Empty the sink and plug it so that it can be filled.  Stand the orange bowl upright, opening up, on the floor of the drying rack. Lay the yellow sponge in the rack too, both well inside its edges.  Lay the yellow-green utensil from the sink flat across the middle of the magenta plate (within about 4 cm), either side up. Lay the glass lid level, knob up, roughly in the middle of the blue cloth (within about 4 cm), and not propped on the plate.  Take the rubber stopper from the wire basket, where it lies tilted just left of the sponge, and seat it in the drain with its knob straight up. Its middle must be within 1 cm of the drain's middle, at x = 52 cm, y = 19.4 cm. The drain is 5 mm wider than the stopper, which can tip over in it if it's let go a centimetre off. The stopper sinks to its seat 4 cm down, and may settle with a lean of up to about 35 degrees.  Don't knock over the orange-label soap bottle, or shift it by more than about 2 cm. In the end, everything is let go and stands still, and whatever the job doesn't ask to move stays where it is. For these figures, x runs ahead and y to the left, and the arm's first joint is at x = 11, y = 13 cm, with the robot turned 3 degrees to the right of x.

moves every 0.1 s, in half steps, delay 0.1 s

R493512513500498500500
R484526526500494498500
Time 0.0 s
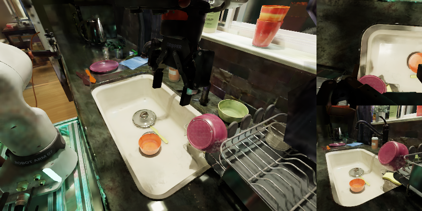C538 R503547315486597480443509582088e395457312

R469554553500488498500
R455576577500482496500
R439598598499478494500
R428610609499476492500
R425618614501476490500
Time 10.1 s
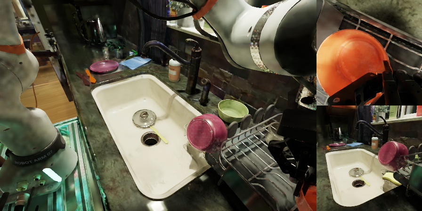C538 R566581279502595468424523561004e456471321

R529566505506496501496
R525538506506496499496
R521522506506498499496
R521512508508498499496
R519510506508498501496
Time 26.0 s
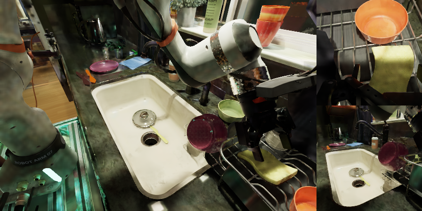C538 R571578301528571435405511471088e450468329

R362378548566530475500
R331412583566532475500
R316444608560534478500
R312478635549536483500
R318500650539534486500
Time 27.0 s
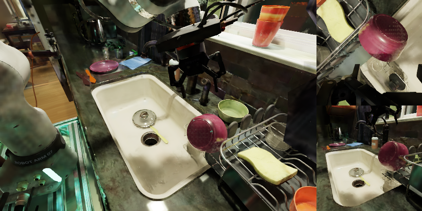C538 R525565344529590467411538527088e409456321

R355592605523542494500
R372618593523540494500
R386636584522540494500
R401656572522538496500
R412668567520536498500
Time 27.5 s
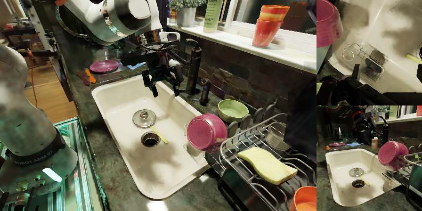C538 R503584364527593474424537553088e410456324

R422676564518536498500
R426678564516536498500
R425674574520540498500
R426670586522544498500
R426654610528552499500
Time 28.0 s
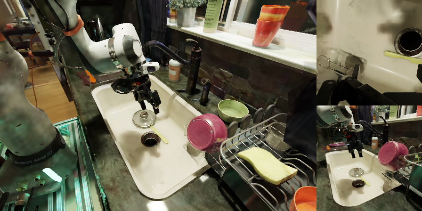C538 R488614376525595480440532573088e429461337

R428642630532558499500
R428620648536562498500
R432602651538566498500
R443576638534562499500
R454556623532556499500
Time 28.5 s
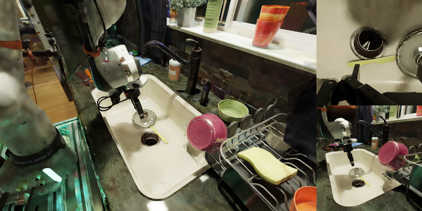C538 R473635401521597493473513595088e445472352

R469536595524542500500
R481524570518532500500
R492514541512518501500
R500508522506510499500
R503504508
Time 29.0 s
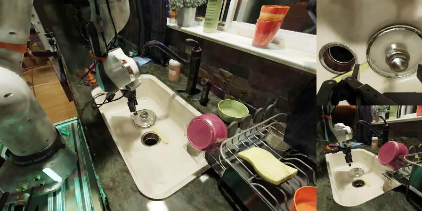C538 R468640414521598500493502600088e448478361

R502502504
hold
hold
hold
R507510513500498500477
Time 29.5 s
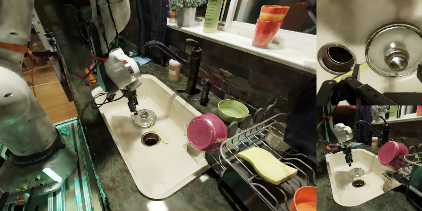C538 R469640414521598500494501600088e448479362

R516520523502498500477
R532536539502498500480
R543552552502498502490
R543560550
R541566546
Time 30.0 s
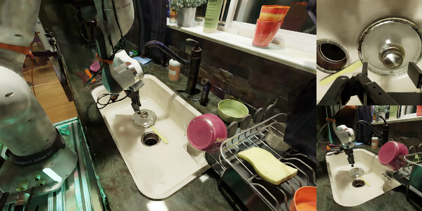C538 R474644420522598501494500600065e451484365

R529560529
R520554520
R513544511
R509536509
R507522507
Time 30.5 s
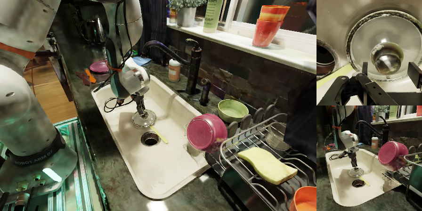C538 R477654423521598501494500600065e456492370

R505512506
R503504506
R502500504
R500498504
hold
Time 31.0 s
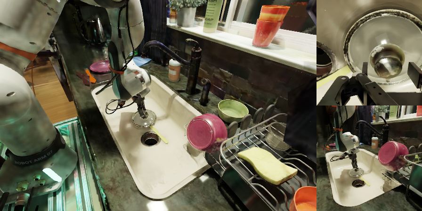C538 R478655424521598502493500600065e457494371

hold
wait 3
R500498498500500500460
R500498498500500500460
R500498498500500500460
R500498498500500500460
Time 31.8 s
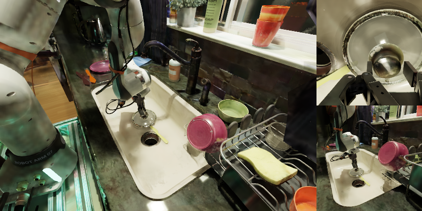C538 R478655424521598502493500600042e457494371

R500498498500500500460
R500498498500500500460
R500498498500500500460
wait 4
R492480497
R483462496
R450432499498488502490
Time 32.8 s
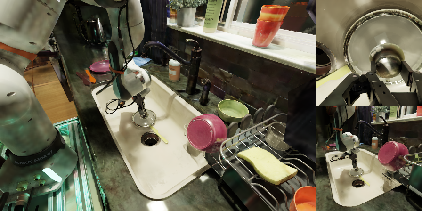C538 R478655424520598502493500600042e455492370

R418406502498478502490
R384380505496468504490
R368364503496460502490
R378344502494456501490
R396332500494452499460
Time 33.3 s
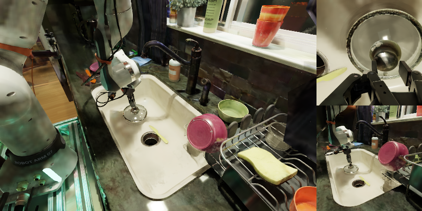C538 R458639430515599508474497596030e447481365

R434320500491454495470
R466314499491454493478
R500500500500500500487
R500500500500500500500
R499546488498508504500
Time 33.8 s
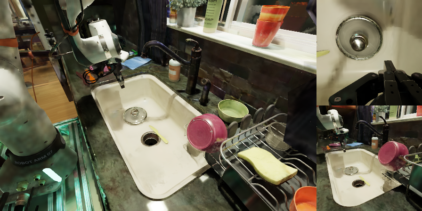C538 R449613437516598512455496589000e434467353

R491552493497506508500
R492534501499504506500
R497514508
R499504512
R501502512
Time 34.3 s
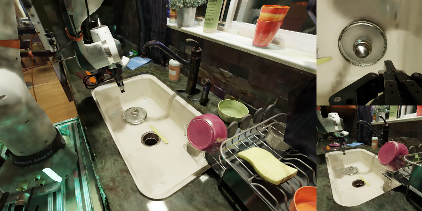C538 R448620435513599511457495590000e437469355

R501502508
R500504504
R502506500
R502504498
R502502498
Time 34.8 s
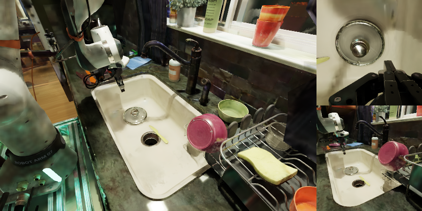C538 R447620436512599512458495590000e437469356

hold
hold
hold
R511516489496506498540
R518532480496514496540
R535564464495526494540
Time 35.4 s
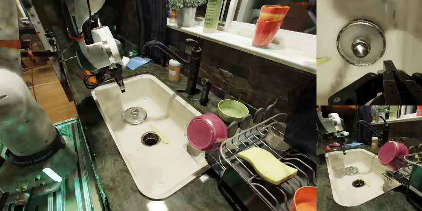C538 R449621435514599510460496591012e438471358

R544590456493536495540
R546600453493540495540
R542600460495540494534
R532582473498532496525
R522564482500524496515
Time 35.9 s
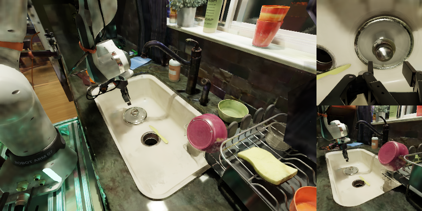C538 R458637425521598502482502598060e441477364

R510538495500514500505
R502518502502506500500
R496506504
R494500503
R492500501
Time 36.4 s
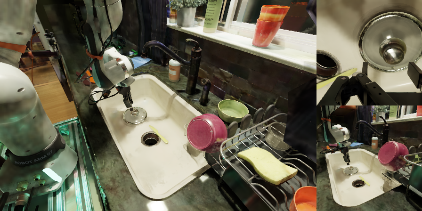C538 R460641425522597500487503599065e443481369

R492500501
R494500501
R494500499
R496500498
R496500498
R496500498
R496502498
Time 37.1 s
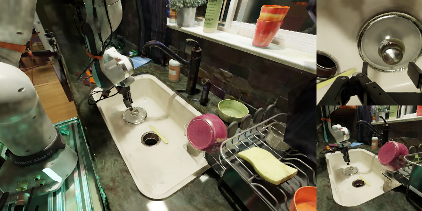C538 R459641425522598501487502599065e443481369

R496502496
R498502496
R498500496
hold
hold
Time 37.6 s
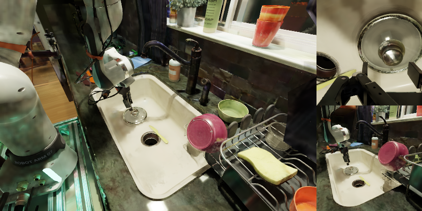C538 R459642425521598501487502599065e443482370

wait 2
R505514510500502502500
R508528519502504502500
R513548529502506502500
R520566538502508502500
R520570536
R517568530
R514558525
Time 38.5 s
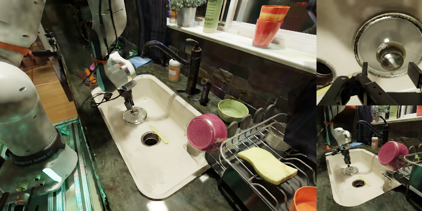C538 R461649427520598501491501600065e446487373

R514548521
R512534519
R510522519
R508512517
R506508516
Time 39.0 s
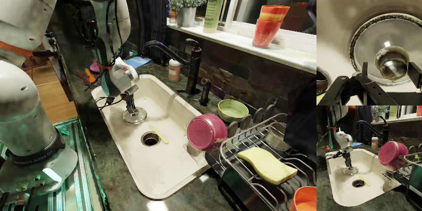C538 R462655428520598500491501600065e447492377

R505506514
R505506514
R505506512
R503506508
R500504504
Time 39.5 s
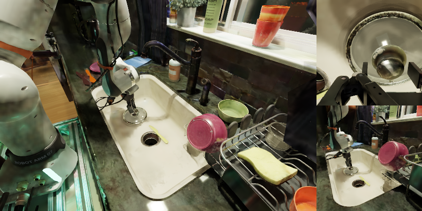C538 R462655429520598501491501600065e447493377

hold
hold
hold
hold
R500498498500500500460
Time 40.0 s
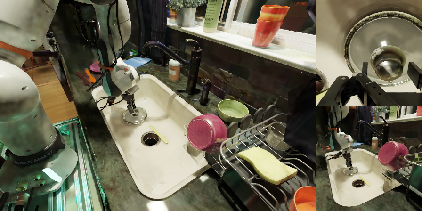C538 R462656430520598501491501600065e448494378

R500498498500500500460
R500498498500500500460
R500498498500500500460
R500498498500500500460
R500498498500500500460
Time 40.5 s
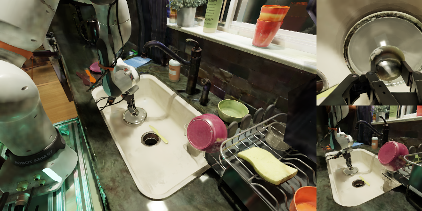C538 R462656430520598501491500600043e447493378

R500498498500500500460
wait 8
R496478498
R490458497500498500490
R473414495498482502490
R457374494498468504490
R449332495496454504490
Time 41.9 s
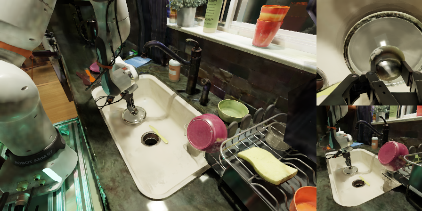C538 R459650431519598503485500599043e445488374

R453306491494446503490
R467292489494444499490
R479290488493446495490
R491292493493450493490
R500298498493452493490
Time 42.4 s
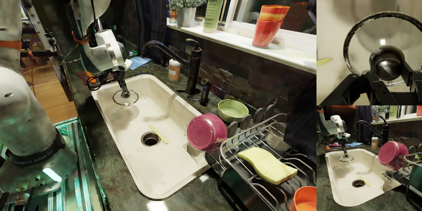C538 R450617437513599510456497590043e435469356

R506308520493454491490
R508318539493454491490
R508350580495456492490
R509378618496458496490
R511420656496462500490
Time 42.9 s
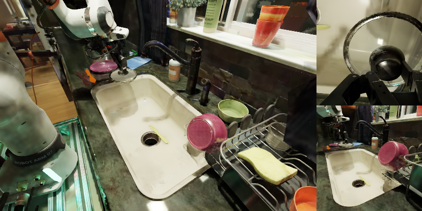C538 R451586447517598513434501575043e420460345

R514456680497464506490
R515484699495466509490
R516502709495468511490
R521508713495470511490
R523508715495470509490
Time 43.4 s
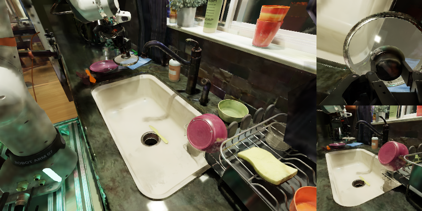C538 R452578478515597517421501561043e431469358

R525512713497472506490
R524514709496472504490
R523542679496476504490
R523570651496480504490
R520588605494486505490
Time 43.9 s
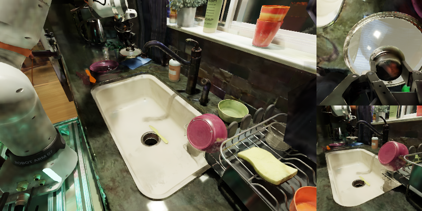C538 R454582510512597519413501549043e440489379

R521592568494492505490
R518574540496494504490
R516552525496496502490
R516532517
R513524515
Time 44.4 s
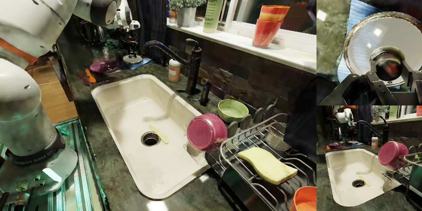C538 R455597517510598518412500547043e440504388

R511512513
R509506513
R510500515
R509500513
R511500513
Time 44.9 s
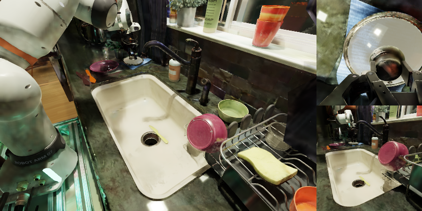C538 R455598517510598517412501547043e440506389

R509502509
R505502506
R500502502
hold
R496498496
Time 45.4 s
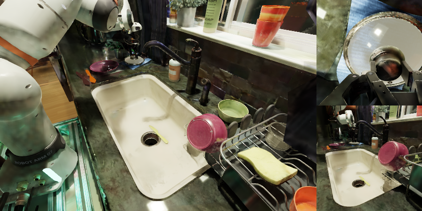C538 R457599519510598519411500546043e440508390

R495498494
R497498494
R497498494
R500498496
hold
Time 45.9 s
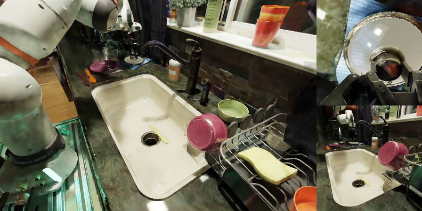C538 R456599519509598518411500546043e440508390

hold
hold
R500498498500500500533
R500496498500500500533
R499476494500500500533
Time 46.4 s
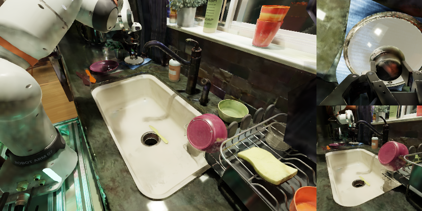C538 R456599519509598518411500546050e440507390

R497458488500500500526
R489446451498496500516
R479442414496494498507
R470462358494490499500
R466484314492486499500
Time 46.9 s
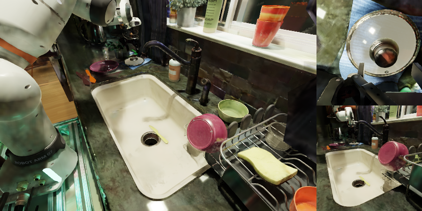C538 R455589515509598518410500544076e440499385

R463502287492484499500
R463514268492482497500
R461518261494482497500
R458516259493482495500
R463520261493480495500
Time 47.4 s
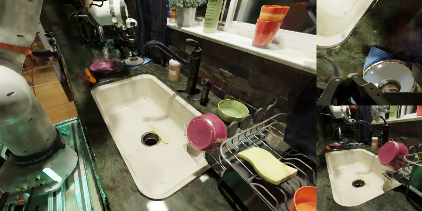C538 R450589483506599514406501535076e439477366

R467524264493478493500
R482540271493472491500
R492554278493466489500
R507574288493458487500
R517586299491452487500
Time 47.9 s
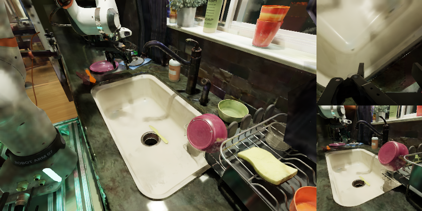C538 R447597447505599509402504517076e430464349

R528602318491446489500
R534612336491442489500
R546620353491440491500
R545628367490438497500
R553630382490442503500
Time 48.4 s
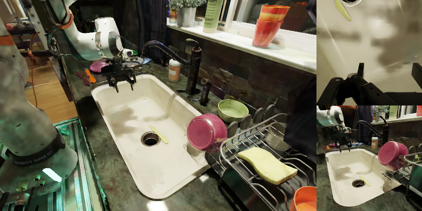C538 R458615417512599501402512483076e433464345

R558630396489444507500
R572624411491448509500
R585614427491452511500
R595604444493458511500
R598596454495462511500
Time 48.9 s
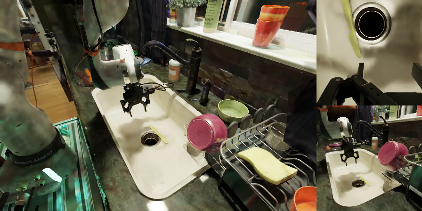C538 R478635395512599493411507454076e451473347

R585586466497468510500
R572576471497472510500
R547562483499478508500
R527548491501482508500
R504534502503486506500
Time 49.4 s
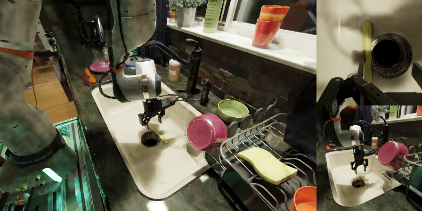C538 R495646387510599490418502442076e463482346

R489522507503490506500
R481514510504492504500
R477510510504494504500
R475508510504494504500
R475508510504496504500
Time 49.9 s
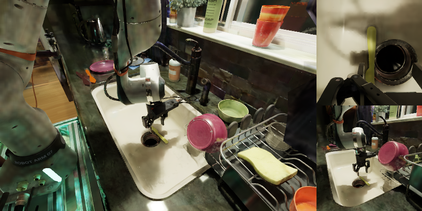C538 R497648387509599490420501440076e466485346

R477508510504496504500
R481506508
R486502503
R492500503
R496498500
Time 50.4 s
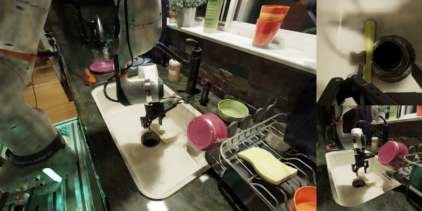C538 R494649388508599491422501438076e467486346

R496498500
R496498500
R496498500
hold
hold
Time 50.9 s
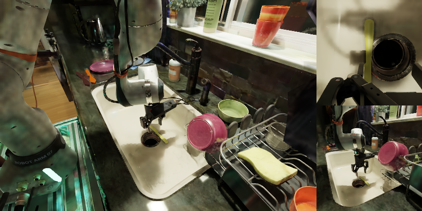C538 R494649388508599492421501439076e468487346

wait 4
R511514505498502500500
R517532512
R530560521496506500500
R543586530496508500500
R543596528494506501500
R536596521494504501500
R527582511494502501500
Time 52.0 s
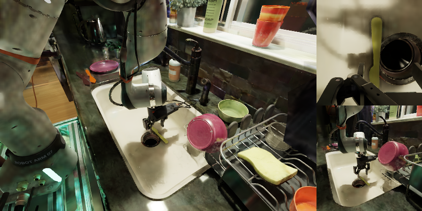C538 R497658391507599492419501441076e472493348

R523566506494502499500
R518546502
R518530502
R516520502
R514516503
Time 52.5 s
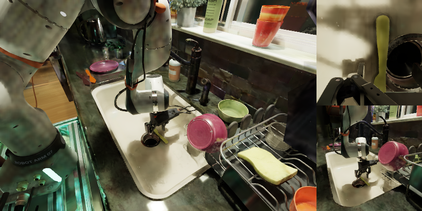C538 R499664392506599491418500442076e475500351

R514516501
R512516499
R510514499
R506512499
R504508500
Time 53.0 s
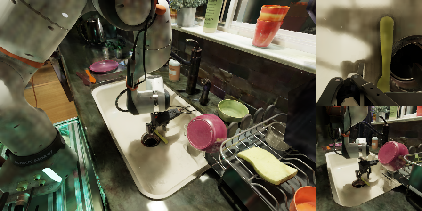C538 R500666392507599490418500442076e475501352

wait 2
R500496498
R500496498
R498496498
R498496498
R498496498
R498496498
R498496498
R498496498
R498496498500500500460
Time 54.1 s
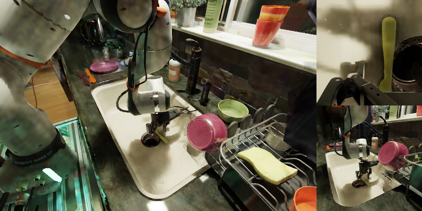C538 R500667392507599489419500442076e475502353

R498496498500500500460
R498496498500500500460
R498496498500500500460
R498496498500500500460
R498496498500500500460
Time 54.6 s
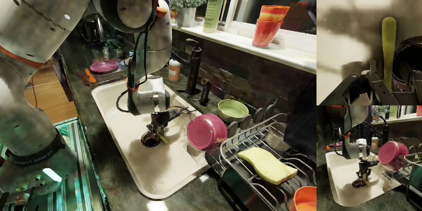C538 R500667392507599489419500442032e475502353

R498496498500500500467
R498496498500500500478
R498496498500500500487
R500498500500500500487
R500500500500500500487
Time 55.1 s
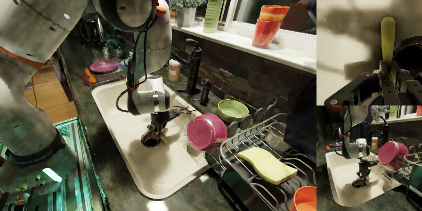C538 R500666392507599489419500442013e474501352

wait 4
R487484491
R474470482
R445434469
R422402461502504498490
R395378492508516495490
R376364526511528493490
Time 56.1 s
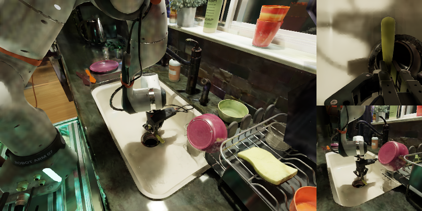C538 R491658388507599489417500444013e469492352

R363362562515538492490
R360366584517544492490
R368364593518548494490
R379364596518550496490
R399356596516550498490
